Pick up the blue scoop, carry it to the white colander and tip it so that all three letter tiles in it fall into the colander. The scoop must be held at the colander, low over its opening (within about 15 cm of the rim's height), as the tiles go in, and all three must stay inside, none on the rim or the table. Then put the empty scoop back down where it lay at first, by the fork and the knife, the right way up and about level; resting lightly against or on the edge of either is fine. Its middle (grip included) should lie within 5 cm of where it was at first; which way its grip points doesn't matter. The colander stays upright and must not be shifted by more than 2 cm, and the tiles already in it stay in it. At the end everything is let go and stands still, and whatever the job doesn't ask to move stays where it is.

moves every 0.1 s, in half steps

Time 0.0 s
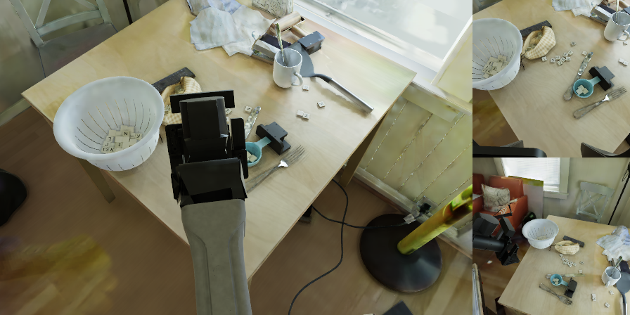C558 R484640332492570571599500511074

R517510510501498502461
R535522520503496503461
R555536530503492503475
R562556536503488503500
R560568537500482504510
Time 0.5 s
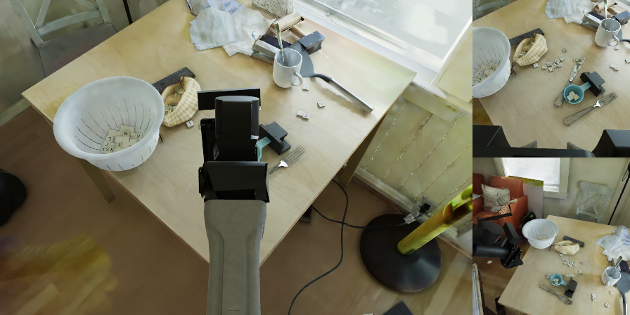C558 R494642337491566575599502510037

R534560529497482503500
R533558529500480504500
R536556532502480504500
R547566536502478505500
R538562527500484504500
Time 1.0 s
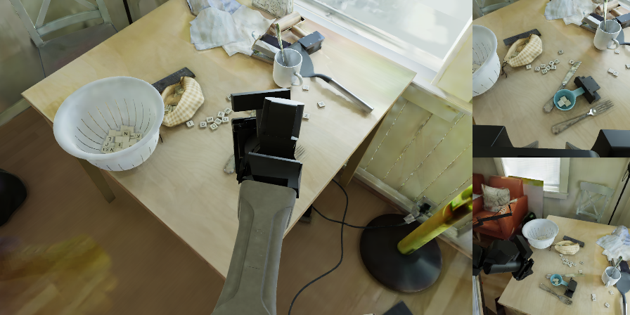C558 R506649344485564575599504516035

R535562526500482504500
R536560528502480505500
R547564536505480507500
R538556527502484505500
R538550531504484505500
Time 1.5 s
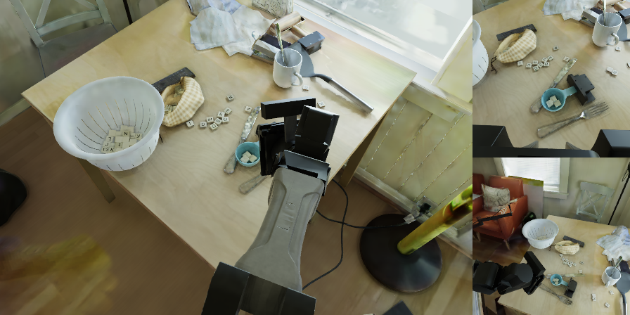C558 R516659348478563575597508522035

R537544538509480505500
R548548549511480506500
R540540537509484505500
R540542535509484505500
R537540540511480506500
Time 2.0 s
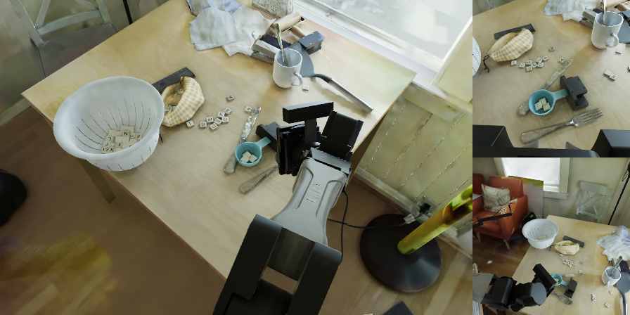C558 R524667355470559575595510530035

R547548551511478506500
R535544535509484505500
R533552531508484508500
R527554536509480509500
R532556547510478509500
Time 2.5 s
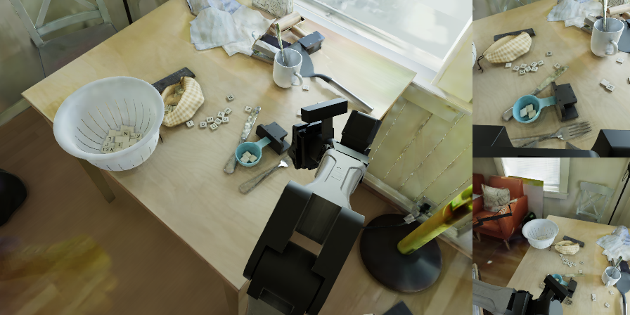C558 R533674364461553576591511539035

R527554536508482508500
R515552524506484508500
R503544523506484508500
R500542524506484508500
R499542518504486509500
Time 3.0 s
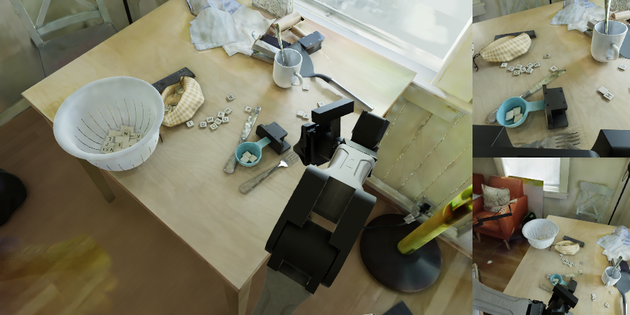C558 R537681371454548575588511547035

R499542512503490507500
R497534503501492506500
R497532503501494506500
R496530506501494506500
R494534507501494506500
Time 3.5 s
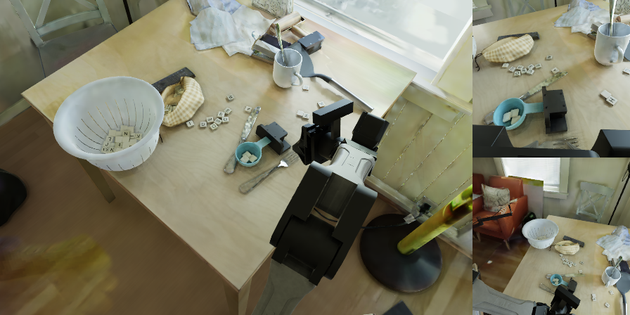C558 R537683373450545574586512550035

R492538508498494505500
R490538507498494505500
R491532504498496505500
R493528499498496505500
R494526496
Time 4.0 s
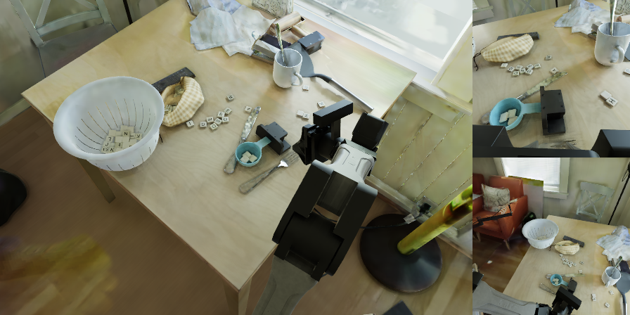C558 R537685374449544574585512551035

R494526496497498503500
R494526496
R494528496497498503500
R493526494495498504500
R493522494495498504500
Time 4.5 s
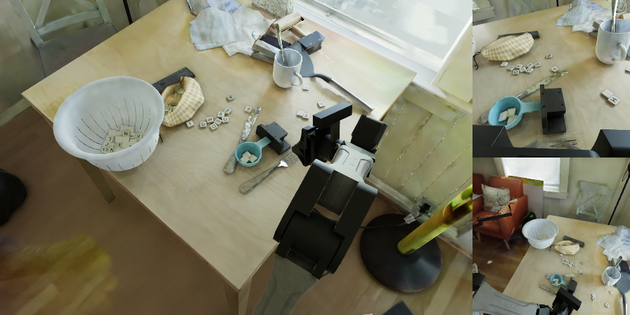C558 R537687374448544574585513552035

R496512495
R497502497
R497498497
hold
hold
hold
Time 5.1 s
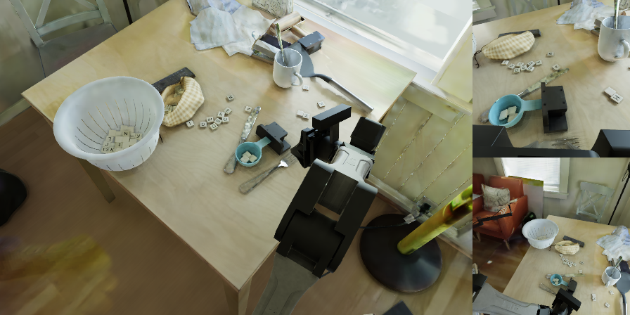C558 R537688374448544573584514552035

hold
hold
hold
hold
R485512515500496500500
R467526530502492499500
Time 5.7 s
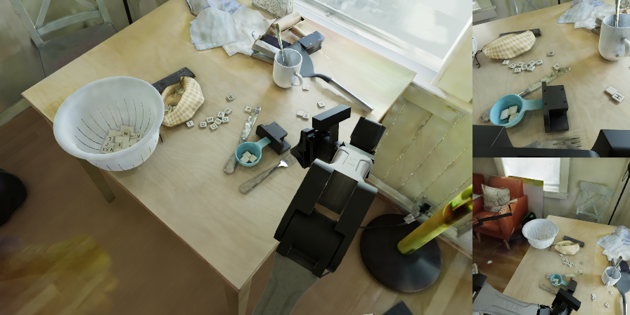C558 R536689374447544573584515552035

R456538544502488499500
R447548549500486500500
R458542545502488499500
R471532539504492498500
R486518528
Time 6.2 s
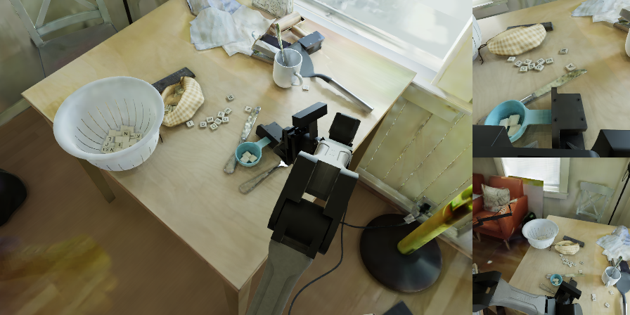C558 R526697381440545567579516560035

R496510526
R503504521505500498488
R504502518504500498488
R502502514
R500504511502500499506
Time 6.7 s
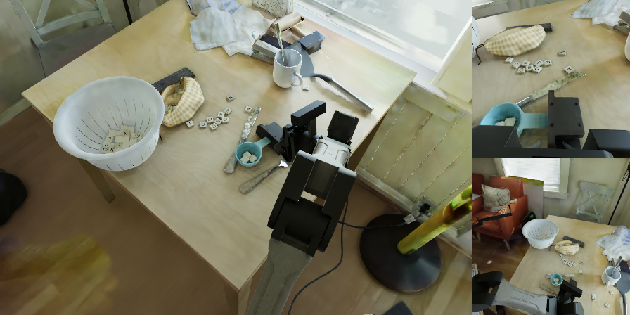C558 R526697383440544567578515560024

R499506507
R499506507
R499504507
R501502506
R502498505502502499476
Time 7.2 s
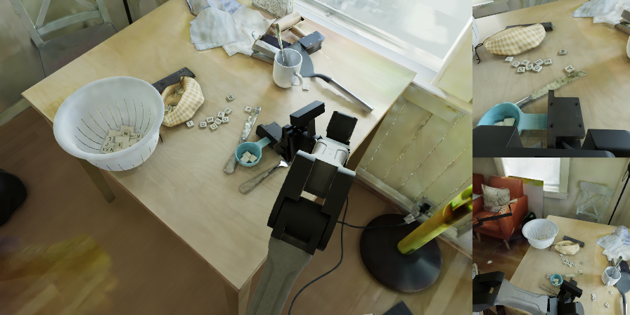C558 R526698383440544567578515561017

R503498503502502499476
R503498503502502499489
R502500499500502500493
R502500499500502500493
R502500499499500498493
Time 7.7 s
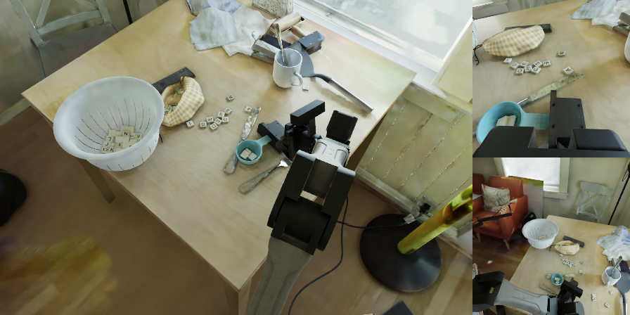C558 R526698384440544567579514560007

R501492497
R501482497502500499493
R499458498505500498493
R499434498509500496493
R499416498513500494493
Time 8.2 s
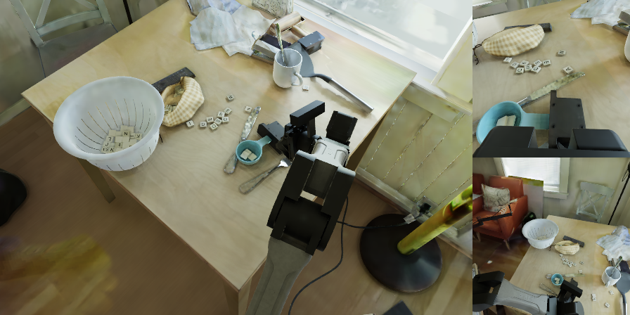C558 R526698383441544567579514560007

R500398500516500491493
R502396505517500490493
R503406507516498493493
R502430504513498494493
R500450500509498496493
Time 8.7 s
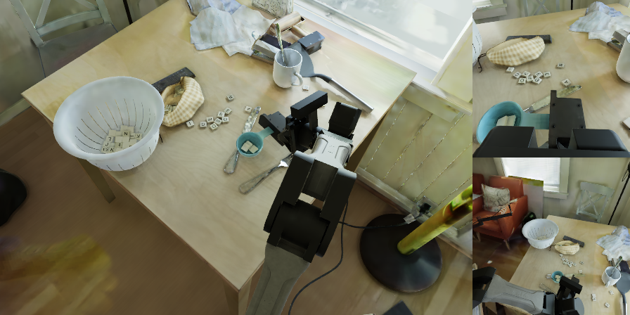C558 R526689384442542570579509560007

R499458498507498497493
R499458498507498497493
R499458498507498497493
R499458498507498497493
R500460500505498498493
R500468500
R500484500
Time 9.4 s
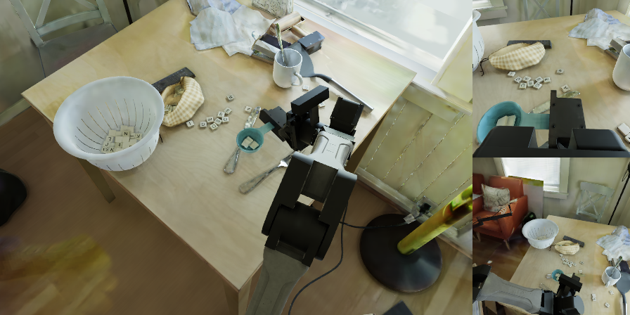C558 R526683384443541571579506561007

hold
R497504499
hold
hold
hold
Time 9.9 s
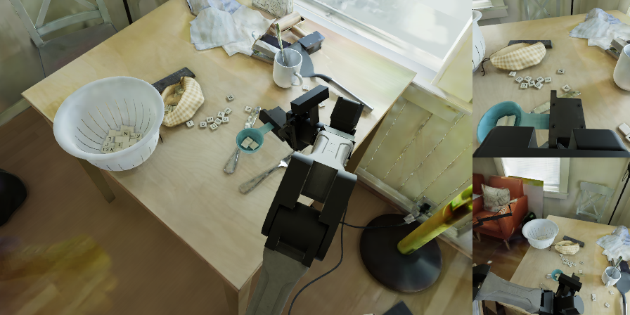C558 R526683383442541570579506561007

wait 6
R501504502
R500506500
R500506500
R500506500
R500506500
R494486501
R486464504
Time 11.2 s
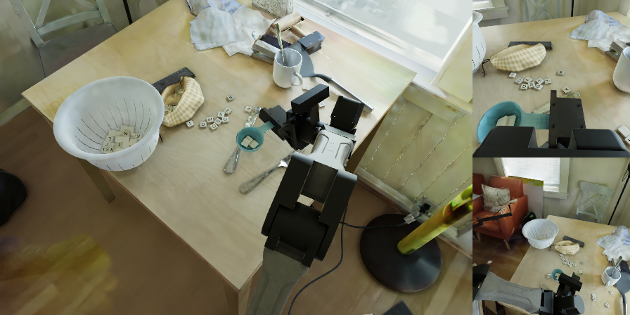C558 R526682384442541571579506561007

R472430506
R456398509
R436366513503502497493
R424340516510502493493
R448370512510504493493
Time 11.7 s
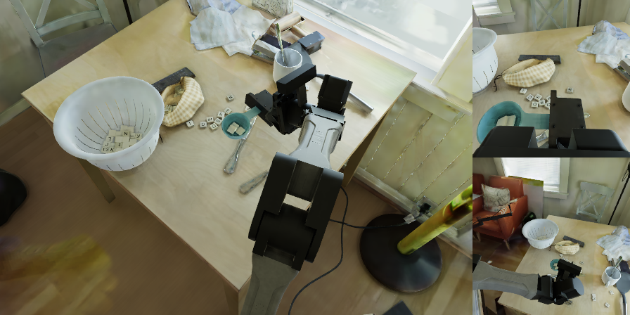C558 R515667387439540569576504565007

R445380513509504491493
R438396514506508493493
R420404516505508491493
R401394518508506488493
R384386520519502483493
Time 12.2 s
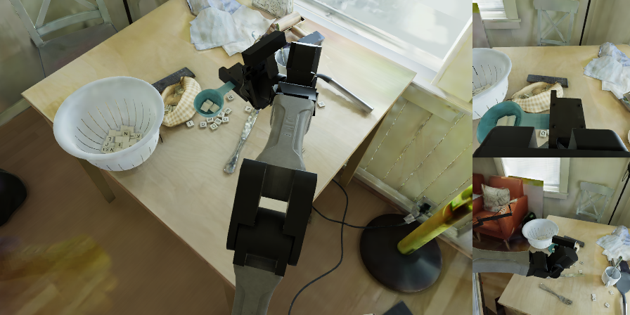C558 R498651391439539569574496567007

R385382522526502480493
R405398518528504479493
R428414521529508481493
R442426523531508480493
R467438519526510484493
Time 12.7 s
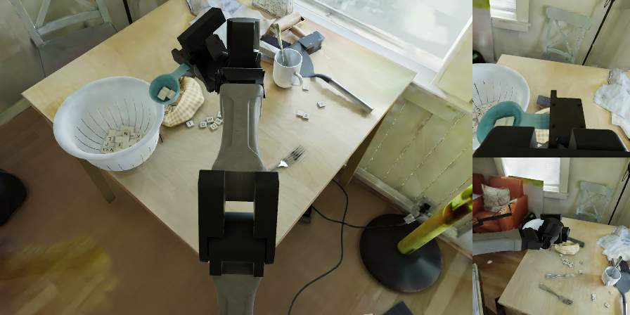C558 R474641394438537569568482571007

R465438520529508483493
R455434522535506480493
R436428524540504478493
R445430518536502482493
R444436516538502483493
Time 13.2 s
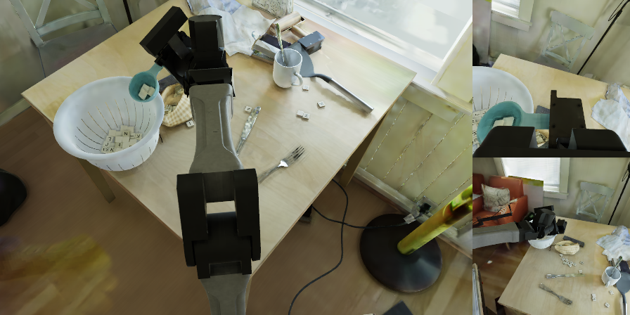C558 R461638396439535571563467571007

R447442519541502480493
R450446520543504479493
R444462516548502475493
R432476508549498472493
R454486505540500476493
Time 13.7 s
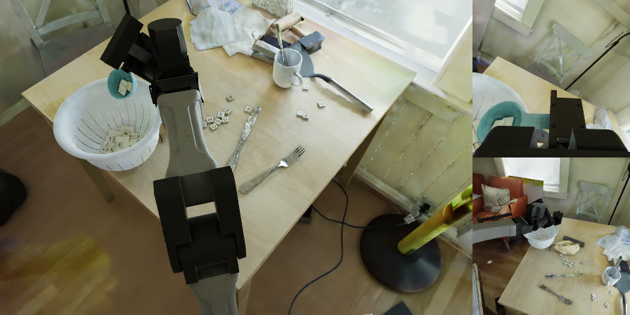C558 R446636397438528573552446566007

R461484502541500475493
R467480504550500474493
R471482500555500471493
R475480493556498469493
R473462483559494470493
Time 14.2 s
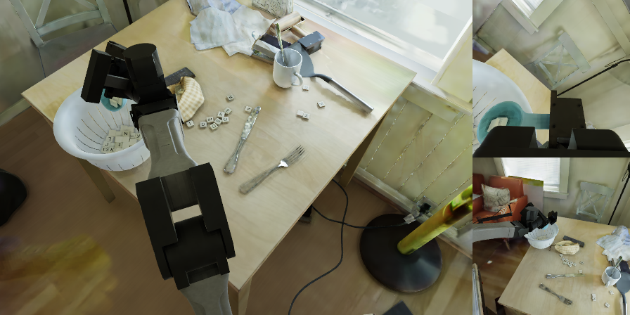C558 R436642395436524573536425556007

R476440480563494470493
R483424477565494469493
R486414473568494470493
R486412469568492470493
R487416466568492470493
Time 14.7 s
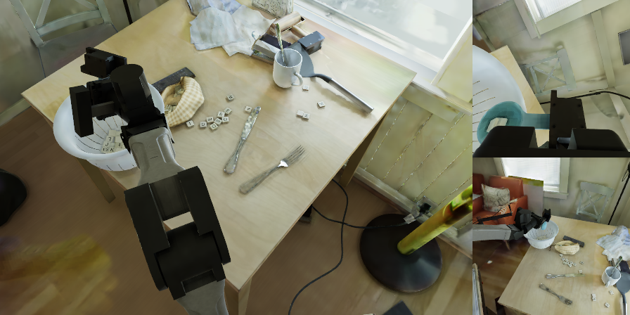C558 R429641391431516570514407535007

R486428463566492471493
R485438461563492470493
R484446459561492471493
R484450459560490472493
R492446466550494480493
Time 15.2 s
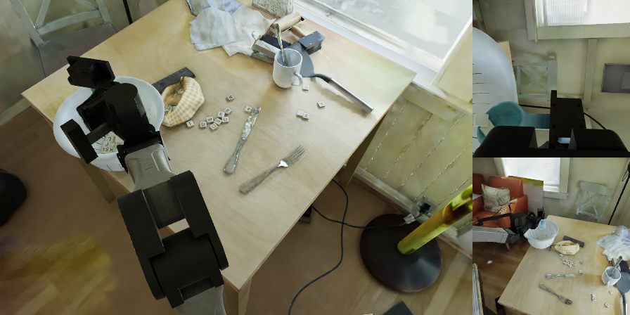C558 R424640385426510567493401508007

R494446467547494483493
R497446469544496485493
R497450469540496487493
R498454470536496488493
R496458471535496489493
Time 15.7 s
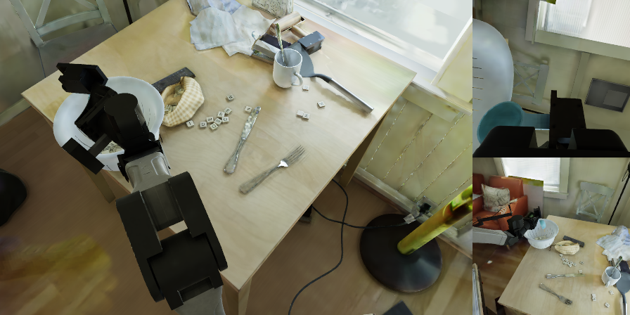C558 R422639382423507564483402490007

R499462472533496490493
R499464472533498490493
R499466474527498492493
R502466479523500497493
R505464482517502499493
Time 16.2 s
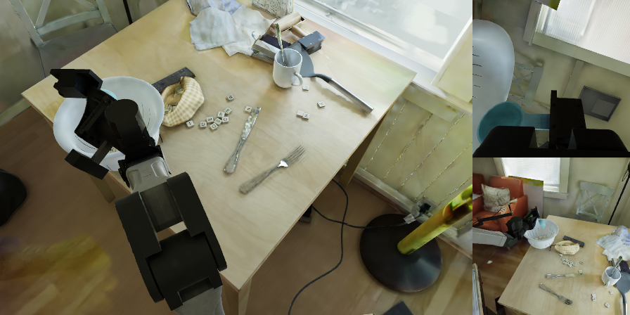C558 R421638379421505561478405479007

R507466486514504502493
R508468488512504501493
R508470488510504502493
R510470487510504502493
R509472490510504502493
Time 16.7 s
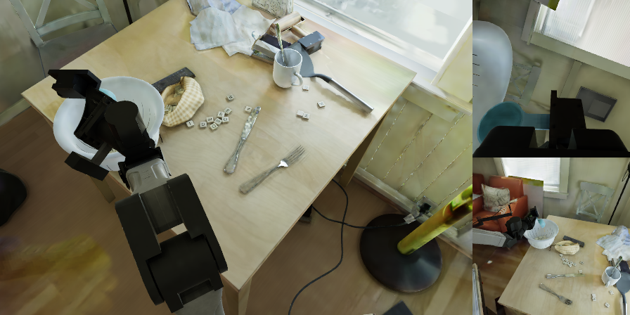C558 R421637378421504561478406476007

R507474495508504503493
R504484500505504502493
R505496502
R503506503
R501510502
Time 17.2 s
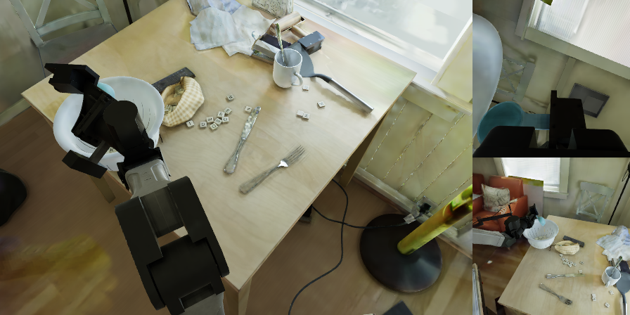C558 R421633378422500562478406473007

R501508502
R500508500
R500508500
R500508500
R500506500
R498506501
R498504501
R500504500
R498504501
R498504501
R500504500
R500504500
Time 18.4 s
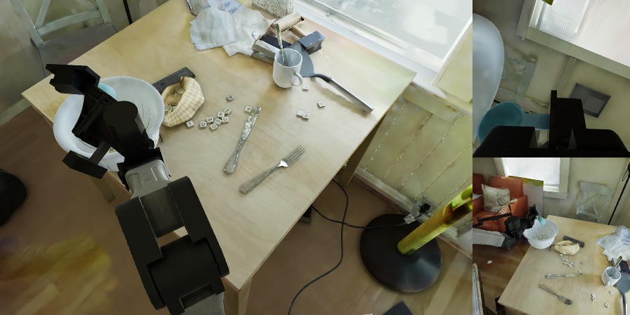C558 R422634378422500562478406473007

hold
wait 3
R507496501490502507493
R514490502481504513493
R528480503470508522493
R539466505465512529493
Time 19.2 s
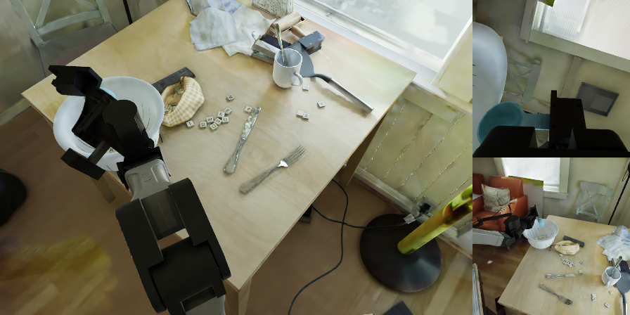C558 R422634377422503563482403483007

R555456506461516535493
R565456508457518536493
R584464513454518535493
R595470517452520534493
R599478517454518534493
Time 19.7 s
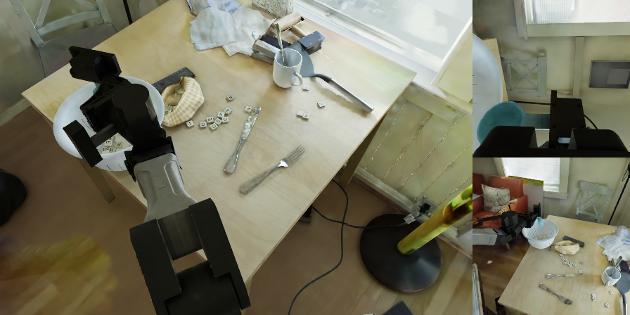C558 R435627378429505570500400508007

R598480514455514533493
R575482511465510529493
R569482509468506527493
R570480506471506528493
R574480504473504527493
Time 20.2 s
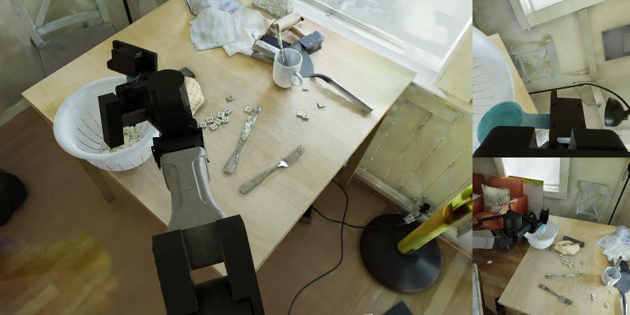C558 R452628380435512575517406530007

R581480506475506527493
R584482507476506526493
R583484505476504526493
R555484502483500521493
R554488503483500521493
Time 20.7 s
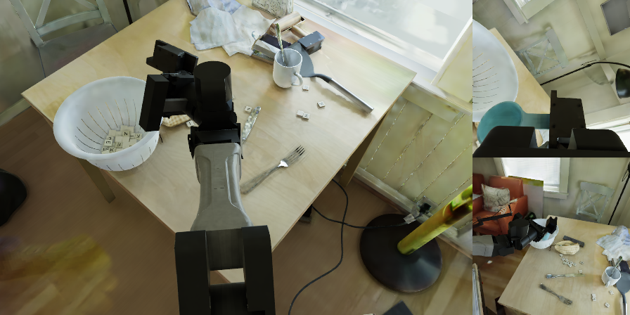C558 R470630381439517578531415543007

R556494504481500521493
R568498505477502523493
R555496506482502519493
R560510508480504520493
R558528507478502520493
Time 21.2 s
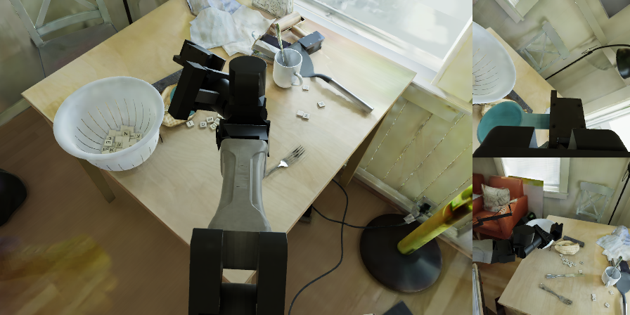C558 R483631381441518579542424549007

R566542510473502523493
R550538513478500519493
R557548514474502520493
R555552511473502523493
R562558512472502526493
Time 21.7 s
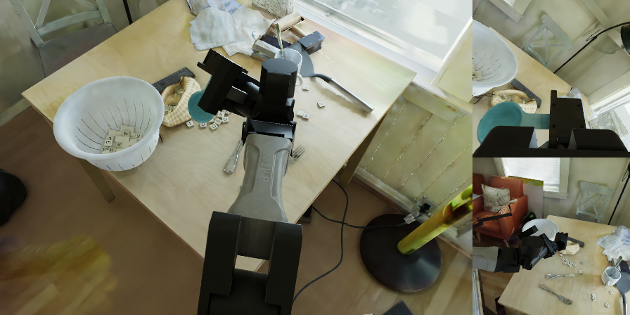C558 R495637381442523578552436557007

R547548512478502520493
R551554510476504519493
R549558511475502522493
R556564513473502523493
R542554510478502520493
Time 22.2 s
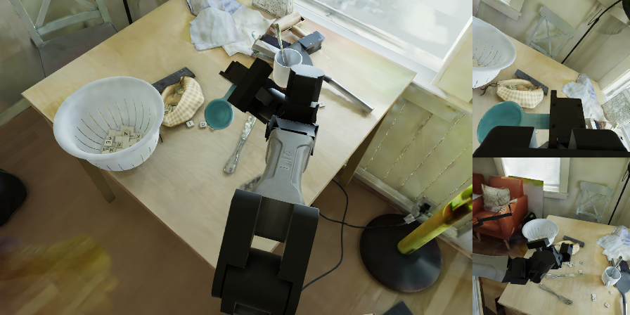C558 R506647382443527578560450562007

R546564506475504522493
R542568506475504522493
R548576509472504526493
R538564507477502521493
R539572505475504522493
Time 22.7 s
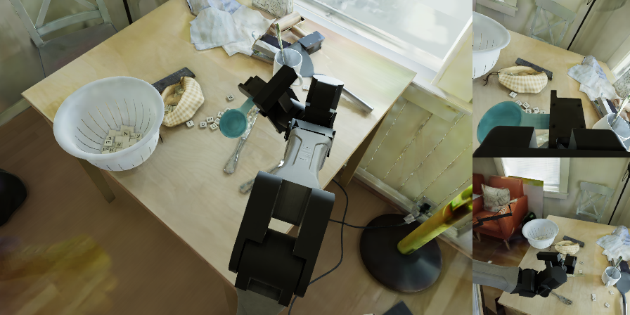C558 R514658383444533576568465565007

R537574504475504522493
R538582507474504525493
R530570504477502521493
R527576501476504524493
R524582500474504525493
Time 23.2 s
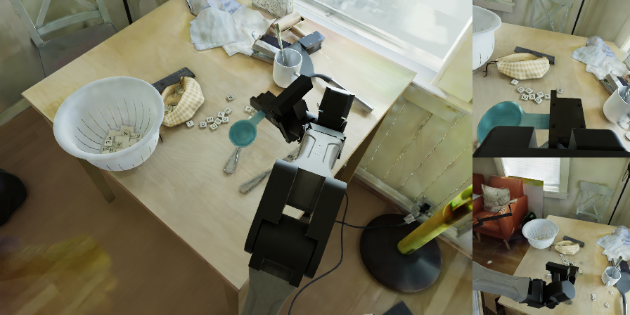C558 R521671383444537574573481565007

R526588504475506527493
R521574502477504523493
R518582496476506524493
R514584498476506524493
R512570503481504521493
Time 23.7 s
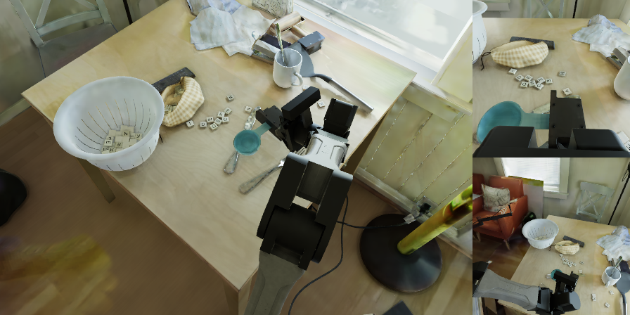C558 R524684384443541571577497563007

R509572500477504523493
R507572497476504524493
R505562498480502520493
R502556495483502516493
R501546493489500514493
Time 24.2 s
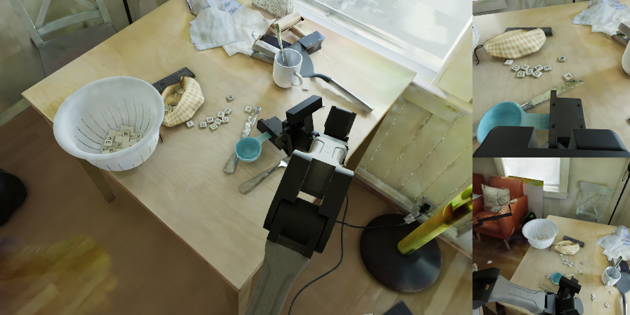C558 R525694384442545568579508561007

R500536496490500513493
R504526498494500511493
R504520498495500509493
R502518499495500509493
R504518498495500509493
R503518497495500509528
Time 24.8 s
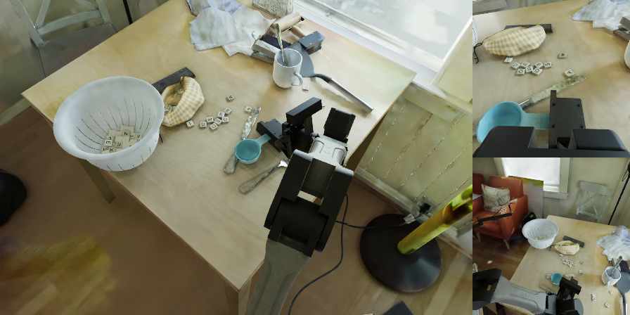C558 R525696384442545568579510561009

R503518497495500509528
R500518496495500509525
R500516496496500506500
R499514494495500504500
R498510496
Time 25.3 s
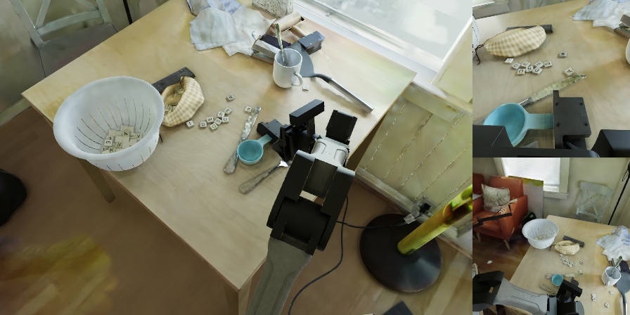C558 R525698384440543567578514561035

R499506498
hold
R507490490500504500500
R514478483
R526450469503508497500
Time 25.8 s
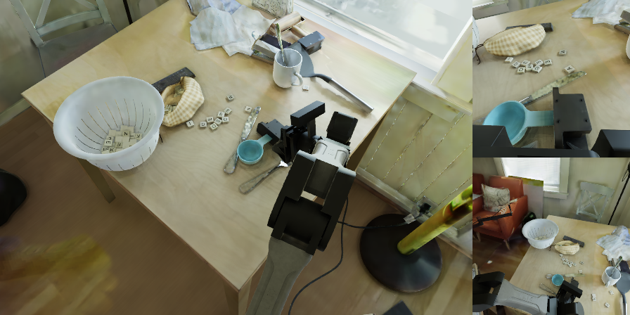C558 R526699382440544567578516560035

R535420456507512495500
R532392459514510492500
R533370475520508487500
R520388491520506487500
R506420493515502489500
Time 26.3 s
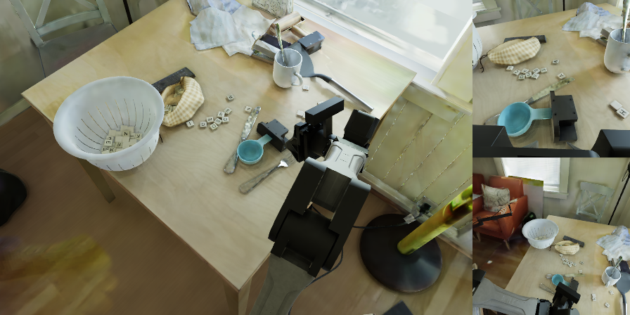C558 R533683377446542573583510555035

R497458493507500495500
R496482491
R494486492
R494486492
R494486492
R494486492
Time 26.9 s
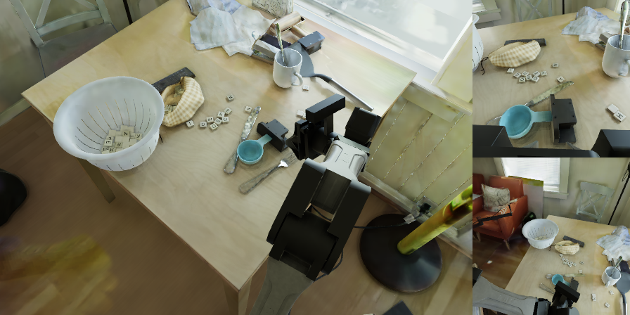C558 R532682376446541573583509555035

R495484493
R497480499
R501480502505500496500
R501488502
hold
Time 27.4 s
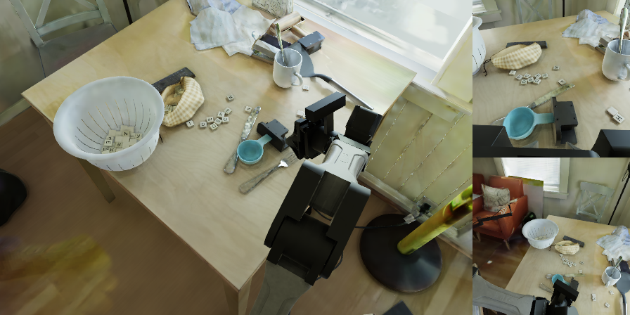C558 R532679375446541574583508556035

R501506502
R503508501
R503506501
R503506501
R501506502
R503506501
R503506501
R503506501
R501506502
R501506502
R500506500
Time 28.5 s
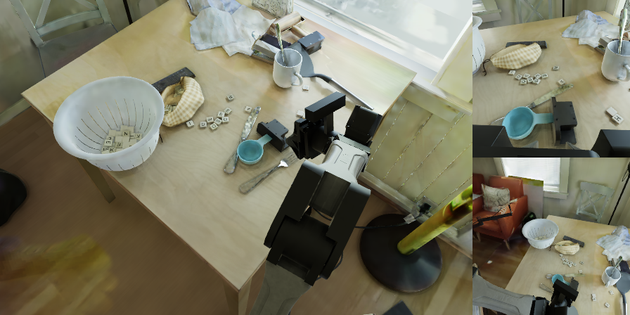C558 R532679376447541574583507556035

R500506500
R500506500
R500506500
R500506500
R500504500
R500504500
R500504500
R500504500
R500504500
R500504500
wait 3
